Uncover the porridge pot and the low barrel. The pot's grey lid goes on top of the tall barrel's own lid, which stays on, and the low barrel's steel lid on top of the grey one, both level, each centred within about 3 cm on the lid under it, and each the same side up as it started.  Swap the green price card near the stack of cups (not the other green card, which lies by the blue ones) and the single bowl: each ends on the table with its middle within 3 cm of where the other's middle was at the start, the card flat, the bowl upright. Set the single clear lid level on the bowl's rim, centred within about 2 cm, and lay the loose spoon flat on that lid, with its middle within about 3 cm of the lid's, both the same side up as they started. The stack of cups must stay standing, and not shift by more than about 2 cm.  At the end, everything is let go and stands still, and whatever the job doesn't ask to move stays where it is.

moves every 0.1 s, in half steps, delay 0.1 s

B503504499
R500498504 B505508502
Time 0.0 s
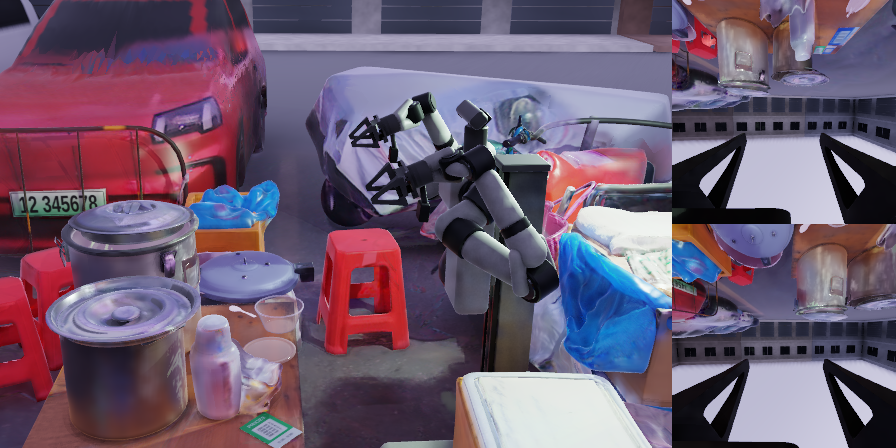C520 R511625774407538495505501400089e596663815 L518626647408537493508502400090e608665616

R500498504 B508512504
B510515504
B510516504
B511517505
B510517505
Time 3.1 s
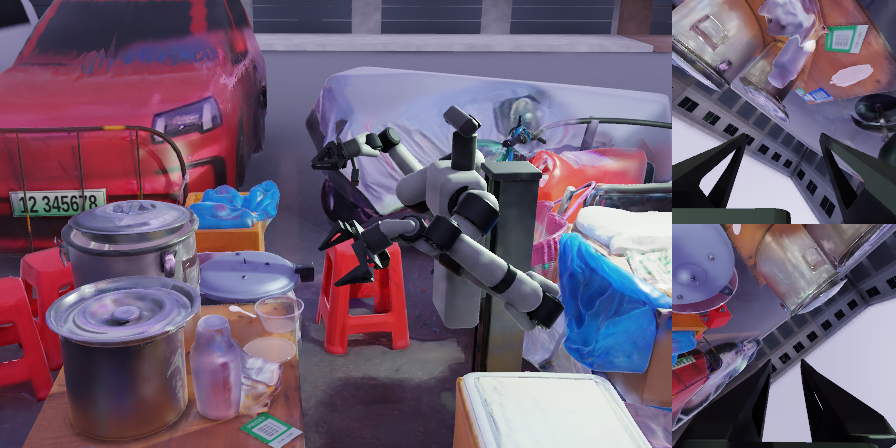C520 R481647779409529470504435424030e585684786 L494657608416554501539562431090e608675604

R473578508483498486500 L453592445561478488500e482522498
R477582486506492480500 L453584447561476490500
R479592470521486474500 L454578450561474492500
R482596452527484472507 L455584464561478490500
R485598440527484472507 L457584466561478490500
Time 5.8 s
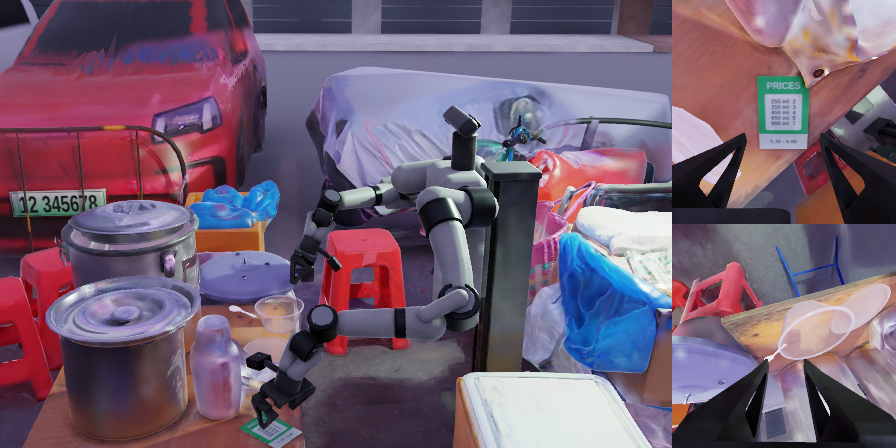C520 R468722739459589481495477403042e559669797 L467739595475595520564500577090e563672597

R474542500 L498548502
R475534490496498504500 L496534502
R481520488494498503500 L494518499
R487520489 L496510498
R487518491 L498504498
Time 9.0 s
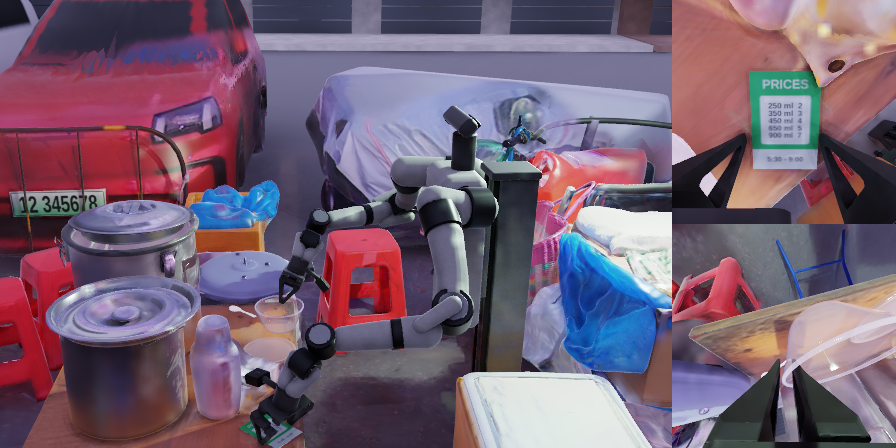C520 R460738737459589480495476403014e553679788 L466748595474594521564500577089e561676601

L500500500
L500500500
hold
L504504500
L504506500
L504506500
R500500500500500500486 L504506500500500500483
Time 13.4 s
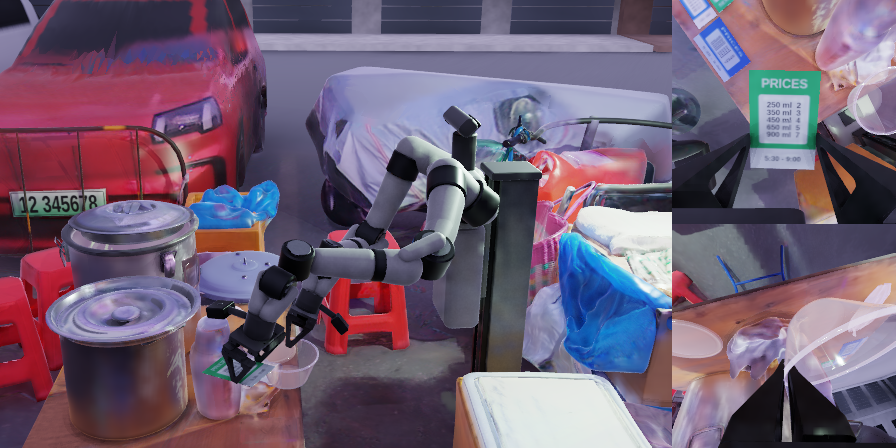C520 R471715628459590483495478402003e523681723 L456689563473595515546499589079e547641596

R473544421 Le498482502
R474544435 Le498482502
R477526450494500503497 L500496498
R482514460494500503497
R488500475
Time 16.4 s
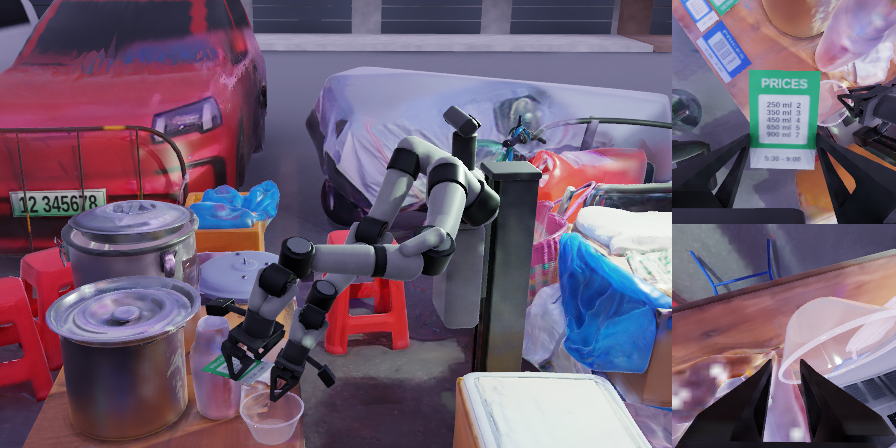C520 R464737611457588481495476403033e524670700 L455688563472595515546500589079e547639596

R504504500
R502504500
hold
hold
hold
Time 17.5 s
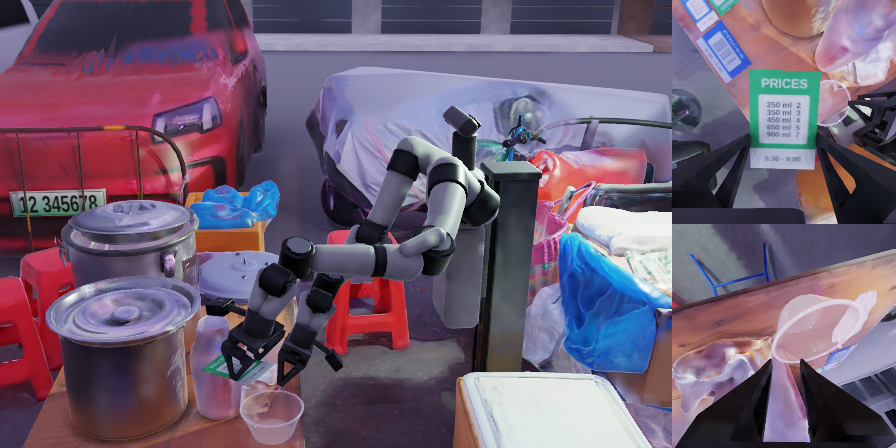C520 R469724612458588478496474404033e524675709 L455688563472595515546500589079e547639596

R514458586500498502500
R496486622500498504500
R488502642500498502500
R483506651500498502500
R488502646498496504500
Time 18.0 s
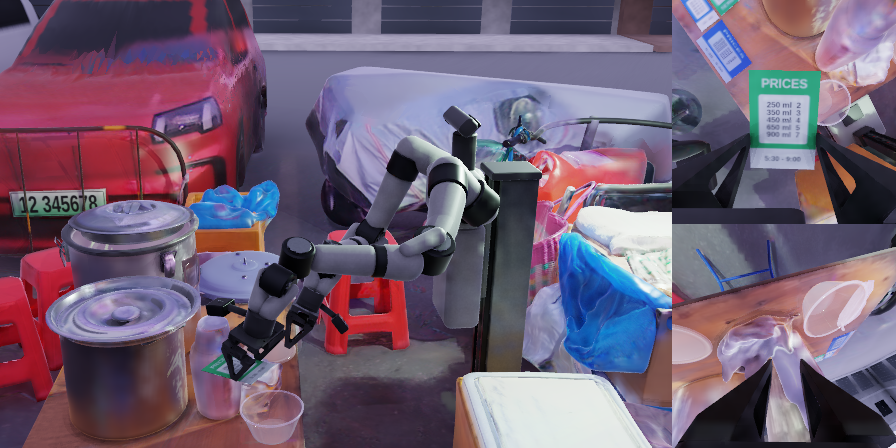C520 R470713638456585472499469405033e525683737 L456688563472595515546500589079e548639596

R489504638496496504500
R485510635496496502500
R481516633496496502500
R478520628494496503500
R474528626502510496500e537486576
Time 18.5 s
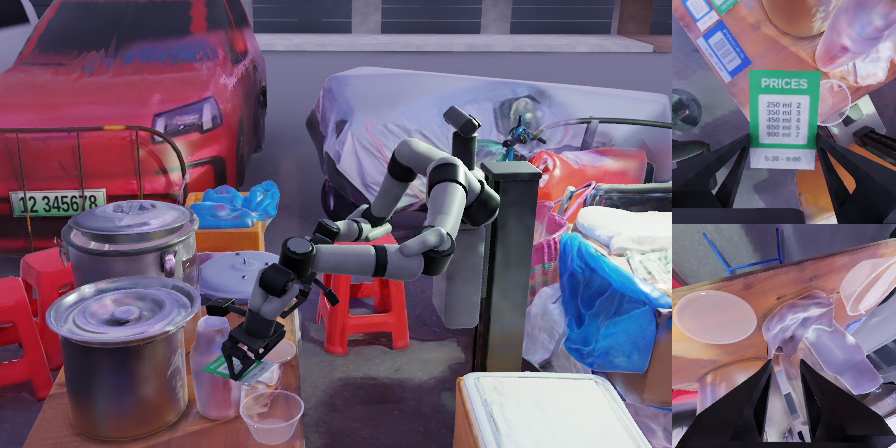C520 R465712667453581465504462408033e530681763 L456688563472595515546500589079e548639596

R470534626513522489500e529490551
R466536619517530486500
R463536615518532484500
R455544618520536484500
R450548622520538484500
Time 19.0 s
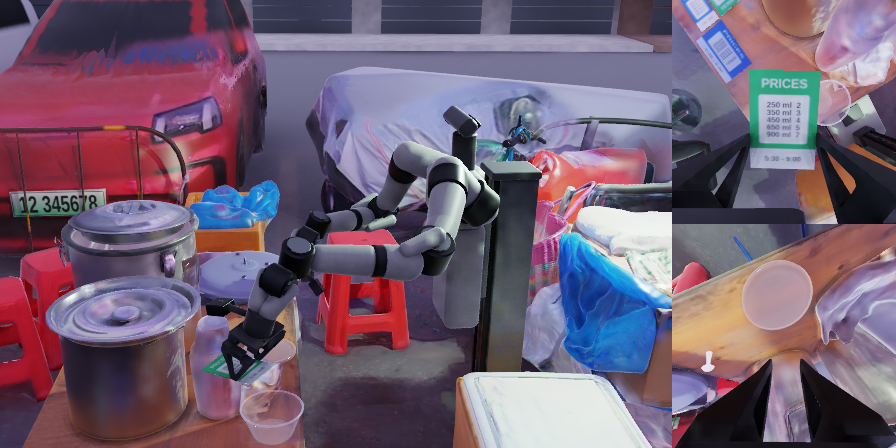C520 R455719695455587481481470406033e535678775 L455688563472595515546500589079e548639596

R449548618519536486500
R443546615519536486500e489504489
R441544611517536486500e482506478
R444542601515534485500
R455538588515528487500
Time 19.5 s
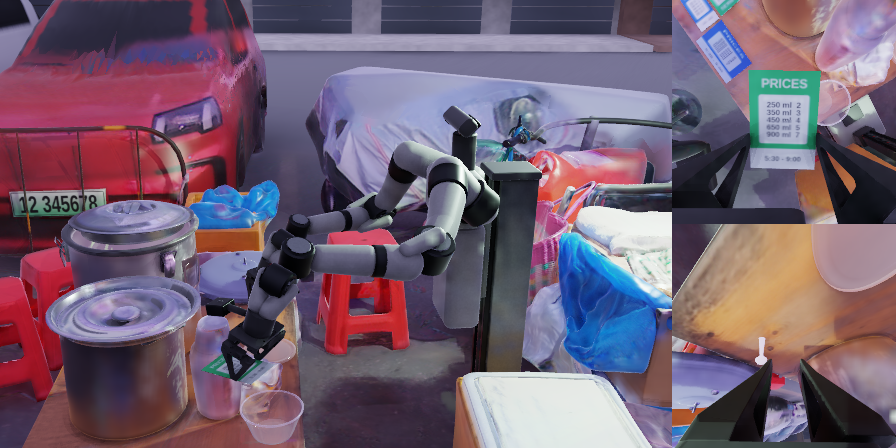C520 R441732725465593509448488415033e533678773 L455688563472595515546500589079e548639596

R456526578515526489500
R464514557511518493500
R474510540507514495500
R488504521504506496500
R494496503
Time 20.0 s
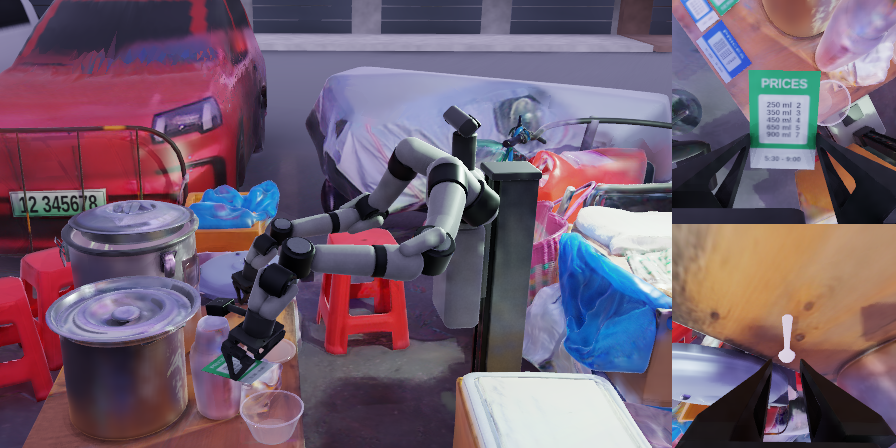C520 R433739742475594523433500426033e527676768 L455688563472595515546500589079e548639596

R498494500
R498494498
R498494500
R500496502
R500496500
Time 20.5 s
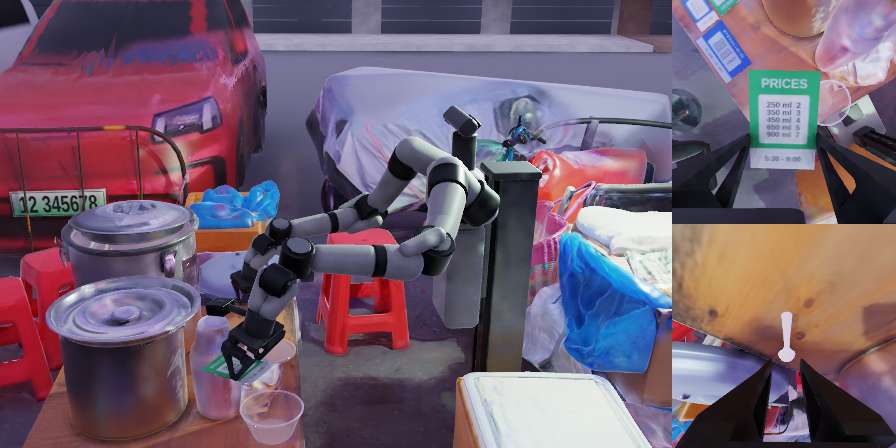C520 R432739742475594523433500426033e526676767 L455688563472595515546500589079e548639596

hold
R500506502
R500512500
R500512498
R500514498
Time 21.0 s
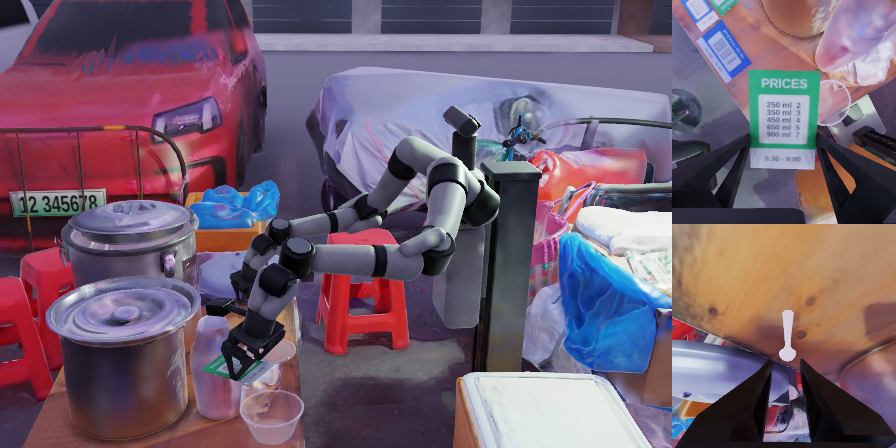C520 R432740743475594524433501426033e526676767 L455688563472595515546500589079e548639596

R500518496
R501516494
R501516492
R499518494
R501518494
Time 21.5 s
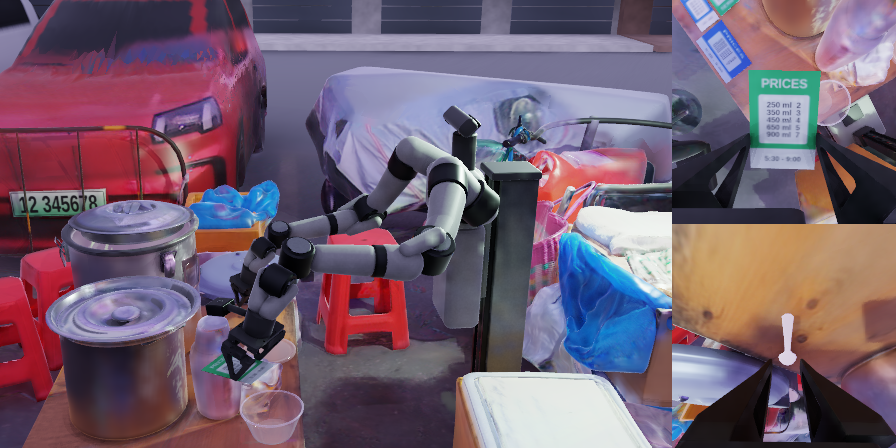C520 R431742743475594524432501426033e526676766 L455688563472595515546500589079e548639596

R501516494
R499516492
R501516494
R501514494
R501512494
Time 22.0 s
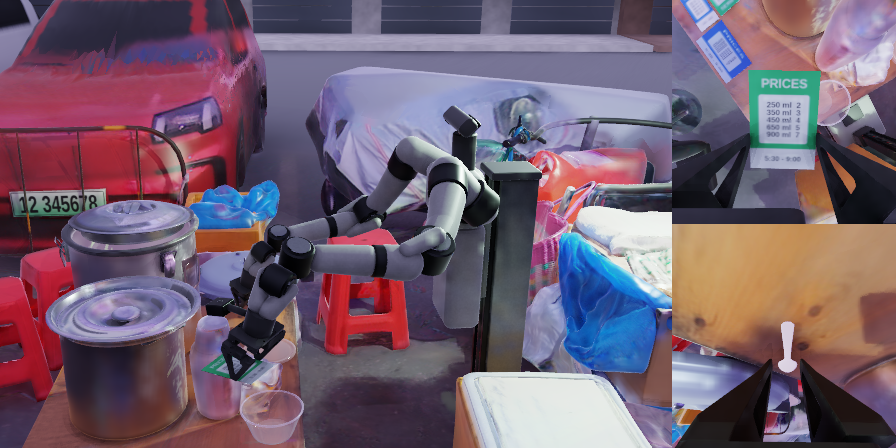C520 R431745743475594524432502426033e525677764 L455688563472595515546500589079e548639596

R502514496
R500512496
R501512494
R501512494
R501512494
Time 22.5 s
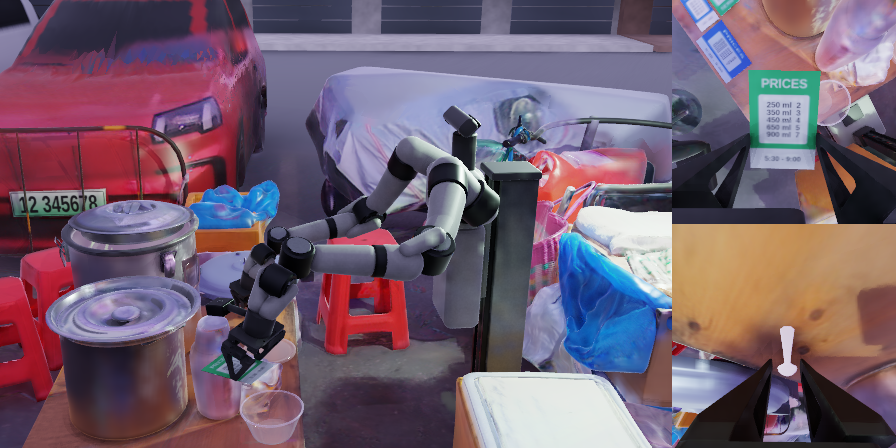C520 R431747743475594524432501426033e525677764 L455688563472595515546500589079e548639596

R503514494
R501512494
R501512494
R500512496
R501512494
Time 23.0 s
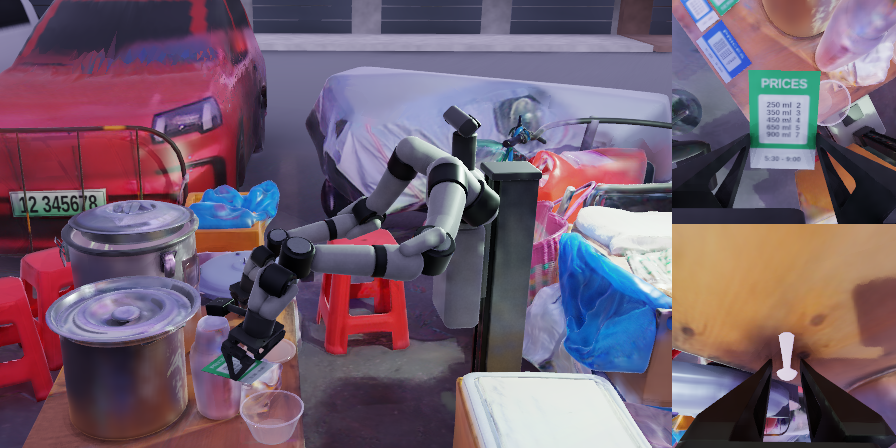C520 R431748743475594524432501426033e525677763 L455688563472595515546500589079e548639596

R503510494500498502467
R500500500500500500467
R500500500500500500482
hold
R502504502500500500493
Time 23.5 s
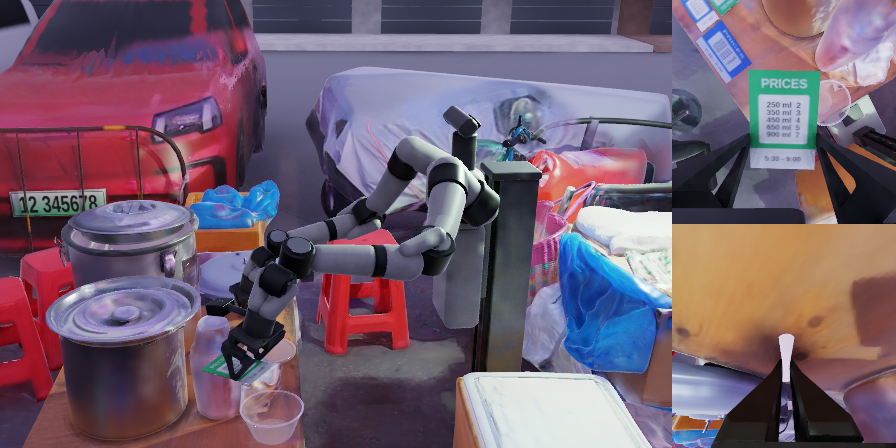C520 R431749742474593525433501426008e525677763 L455688563472595515546500589079e547639596

R502504500500500500492
R504478500500500500492
R502450500
R510438479500492500492
R520440460500484500492
R540466421500468500492
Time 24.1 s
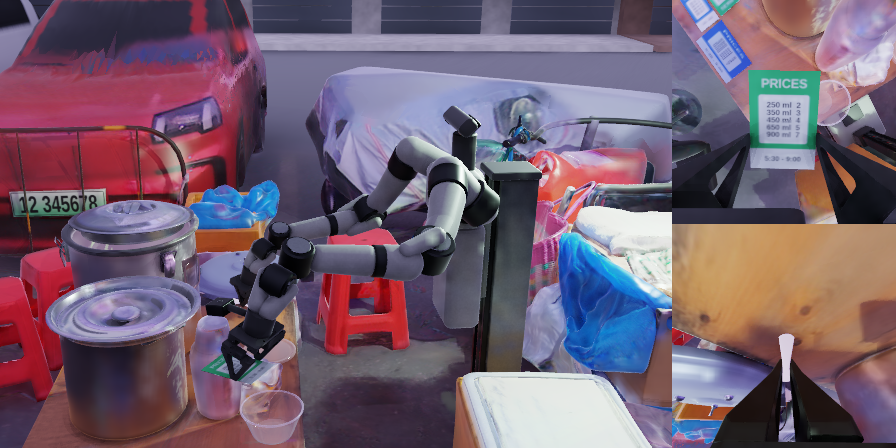C520 R432740739474594523436501423008e526676766 L455688563472595515546500589079e547639596

R552492396500458498492
R561508385500454496492
R561508385498454498492
R558502381498454500492
R554498375496454502492
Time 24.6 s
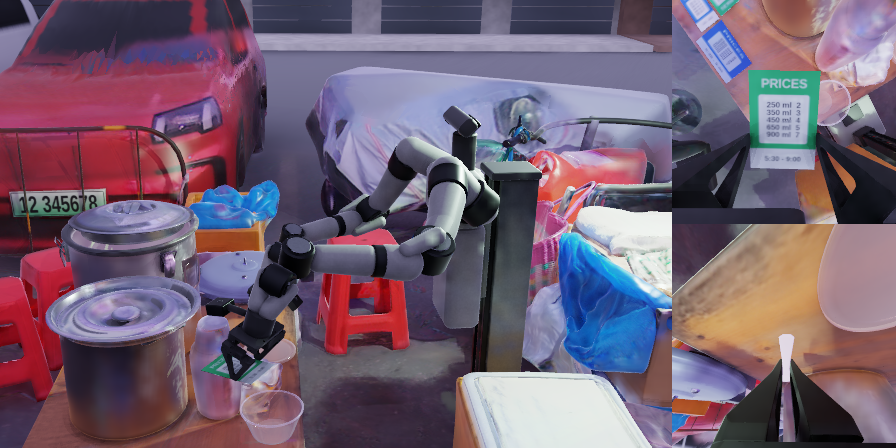C520 R447738711468594512471503404008e527677765 L455688563472595515546500589079e547639596

R547496386496458502492
R538492401496464502492
R523490428496474502492
R517492443496480502492
R509496471498490502492
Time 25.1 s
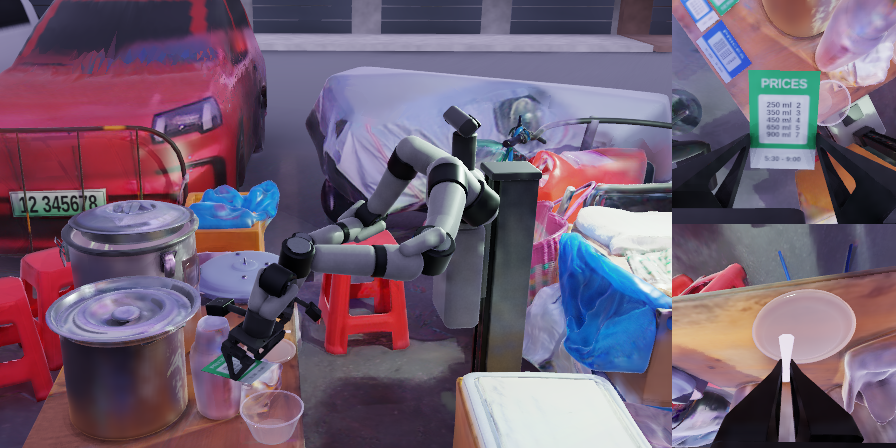C520 R456738690467594502498501400008e526679760 L455688563472595515546500589079e547639596

R503498488
R498498496
R498498498
R498498498
R498498496
R498498498
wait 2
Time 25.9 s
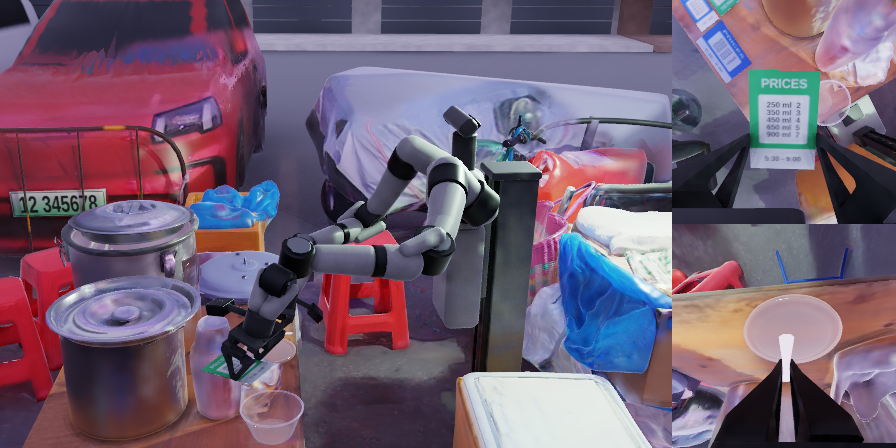C520 R457738688466594500501501400008e525679759 L455688563472595515546500589079e547639596

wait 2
R498506498
R498512498
R498514498
R500516496
R502518496
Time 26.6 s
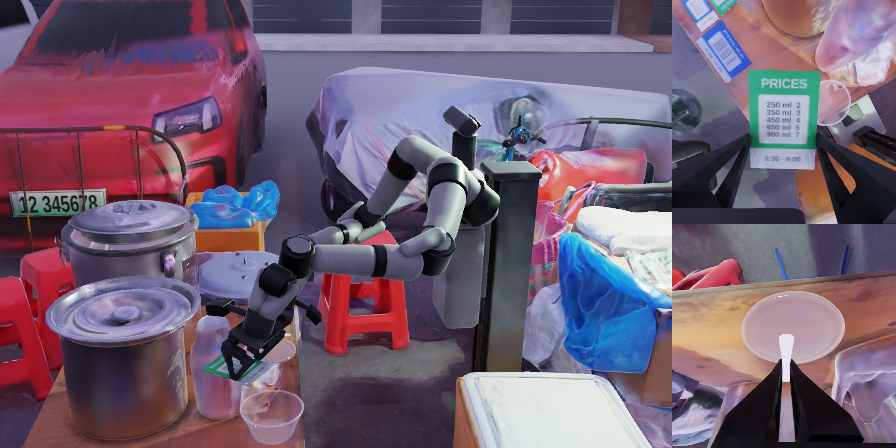C520 R456739687465594500501500400008e525679758 L455688563472595515546500589079e547639596

R504516496
R504518496
R504520496
R506520497
R506520497500498498492
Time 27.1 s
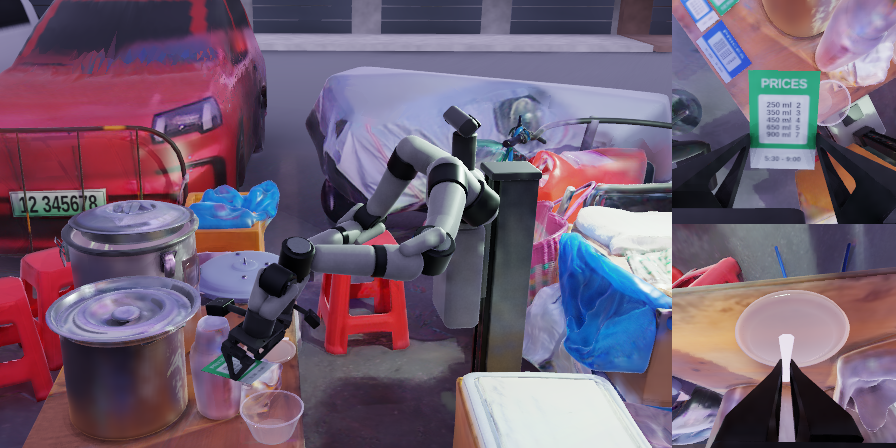C520 R455741687465594500501500400008e525679757 L455688563472595515546500589079e547639596

R505520494
R504520496
R506514497500498498534
R508508497500498498534
R508506499500498498527
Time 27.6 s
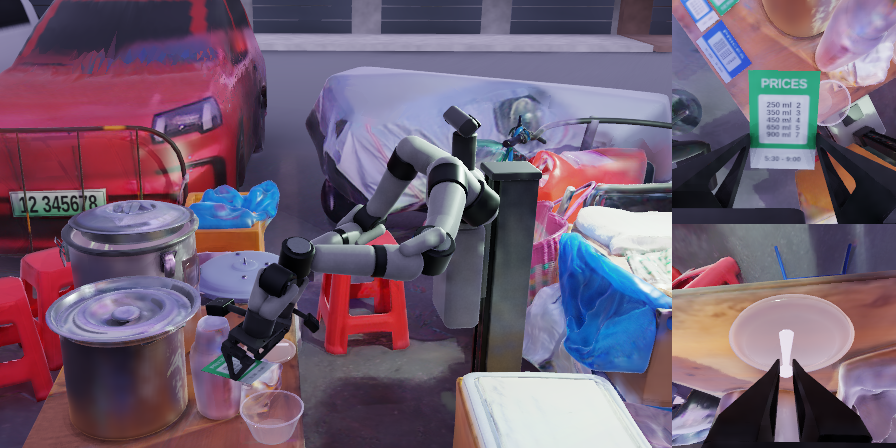C520 R454744687465594500501501400025e525680756 L455688563472595515546500589079e547639596

R506506499500500498507
R506506499
R506506499
R506506501
R498506500
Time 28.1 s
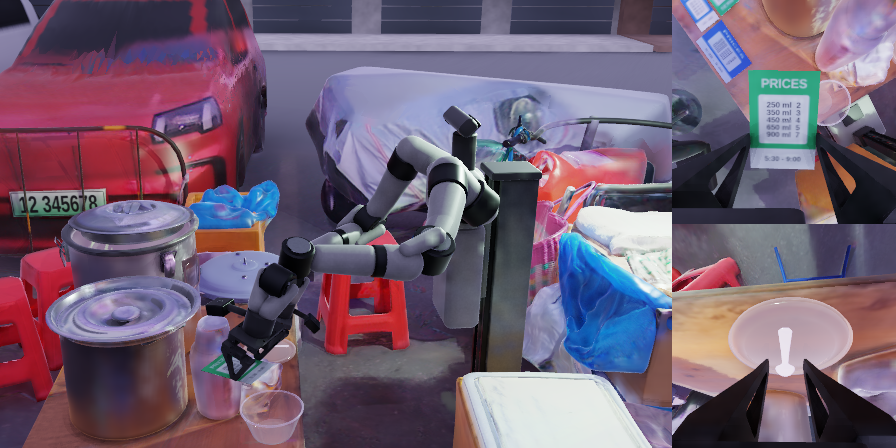C520 R455745686465594500502500400041e525680755 L455688563472595515546500589079e547639596

R492508499
R486506499
R484504498
R500500500
R500500500
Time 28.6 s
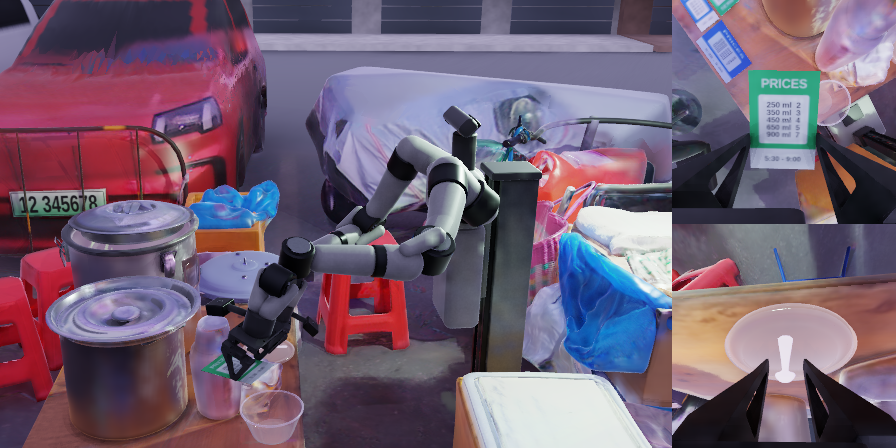C520 R454747686466594500502500400041e524680754 L455688563472595515546500589079e547639596

hold
hold
R496500504
R498502504
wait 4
R498504502
R500512502
R510512503
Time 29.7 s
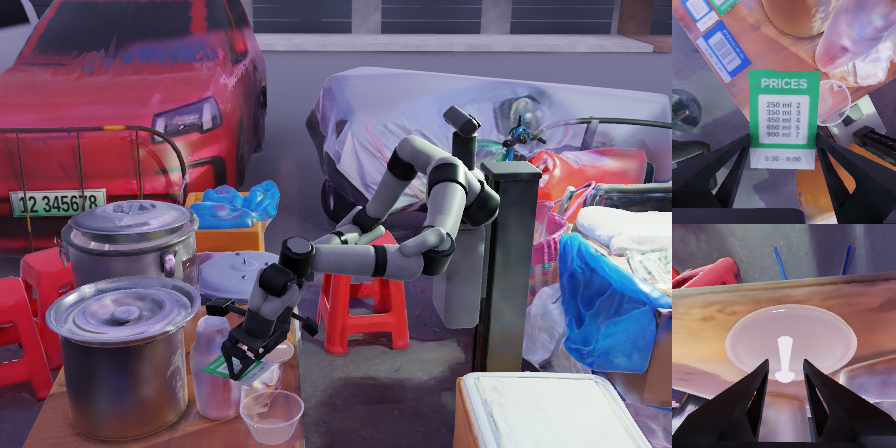C520 R453747686465594500502501400041e524681754 L455688563472595515546500589079e547639596

R519512508
R539510512
R554514519
R556516523
R548516523
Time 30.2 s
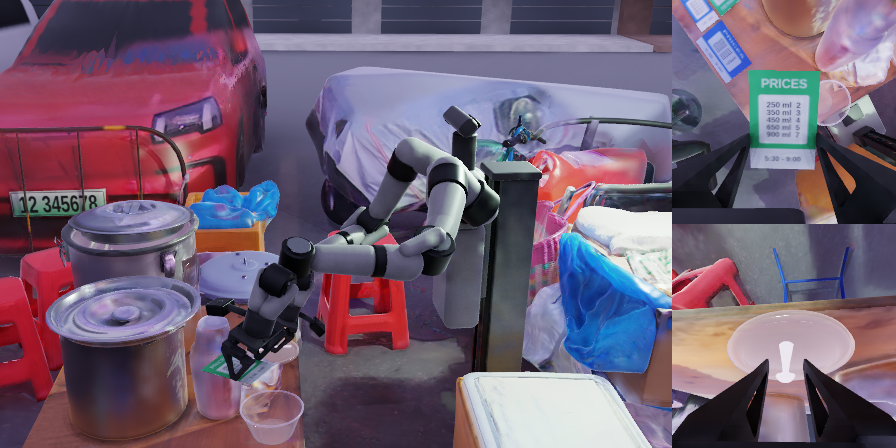C520 R459747686464593498503499400041e528682758 L455688563472595515546500589079e547639596

R540514520
R529516515
R527518513
R529518513
R531518515
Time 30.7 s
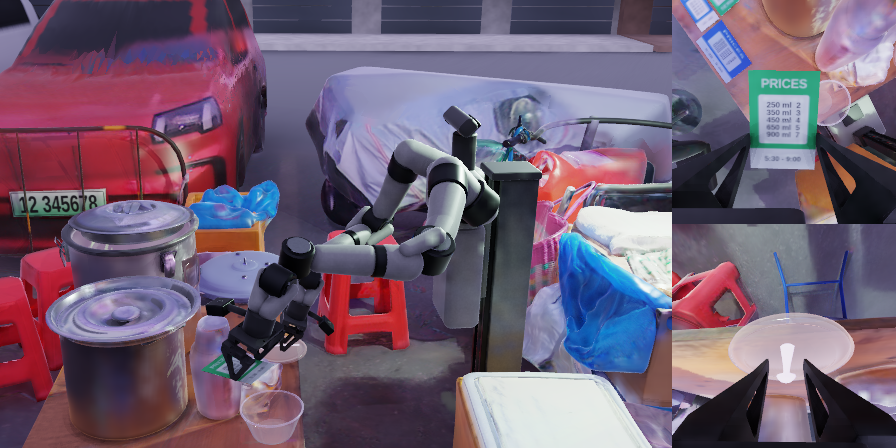C520 R464747688463593498502499400041e531683762 L455688563472595515546500589079e547639596

R531518515505500494500
R531518515505500494500
R531518515
R529518513
R525518510e516510505
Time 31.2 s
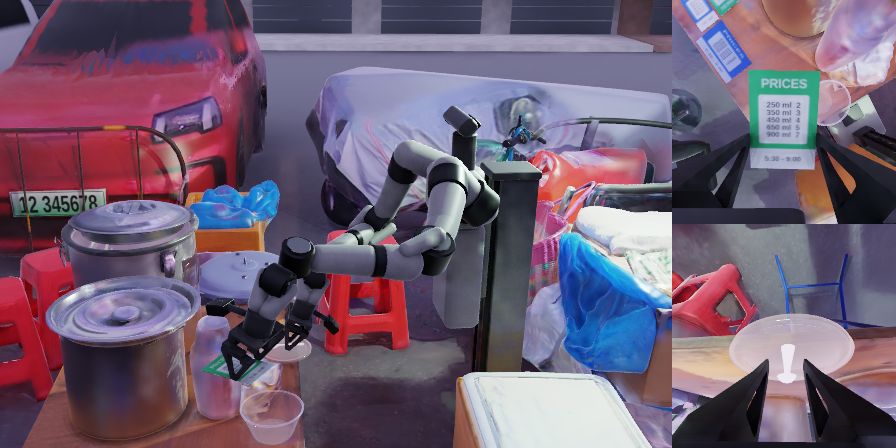C520 R467747690463593498503499400041e533683765 L455688563472595515546500589079e547639596

R521518510e514510503
R517518510
R517518508
R500500500500500500500
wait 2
R504504500
R504504500
R504504502
R504504502
R504502500
hold
R502474500
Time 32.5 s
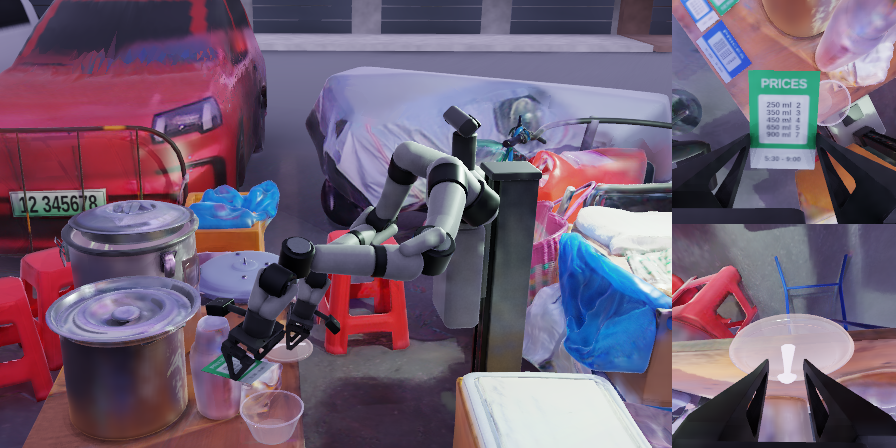C520 R468747690464593498502499400041e534684765 L455688563472595515546500589079e547639596

R502448500
R504438502487504507500
R499438506477512514500
R509456511460520518500
R521472510450522521500
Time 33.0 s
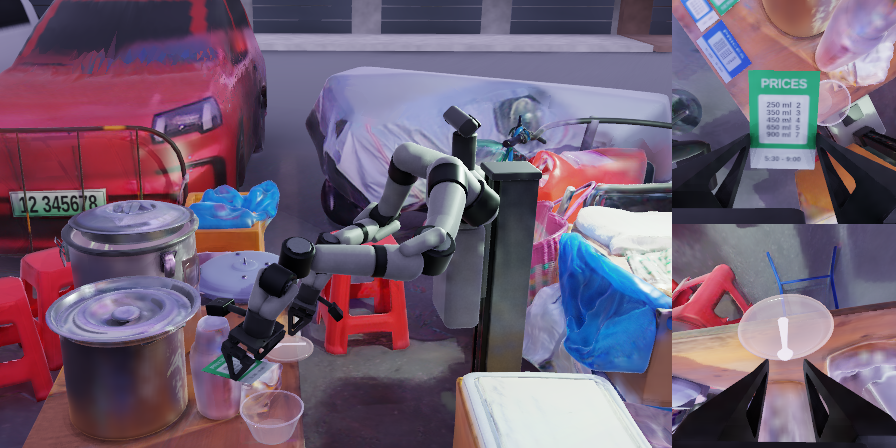C520 R470736690459591490497487401041e539683771 L455688563472595515546500589079e548639596

R529482515448522521500
R527482515448522521500
R525480510446524523495e598518529
R527480511446524523495e595518517
R529480509446522521495
